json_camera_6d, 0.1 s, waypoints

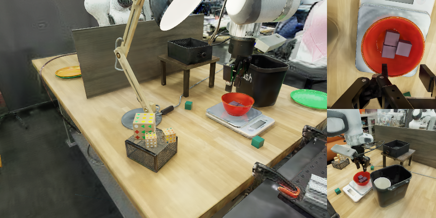R 238 -77 749, -2 87 50, -71 34 -62, 50. Camera 433, -2 -87 -49
{"arm": {"position": [0.238, -0.077, 0.749], "rotation": [0.708, 0.369, -0.602, -0.706, 0.340, -0.621], "gripper": 0.050}}

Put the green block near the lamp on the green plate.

{"arm": {"position": [0.205, -0.122, 0.761], "rotation": [0.858, 0.373, -0.354, -0.480, 0.332, -0.812], "gripper": 0.065}}
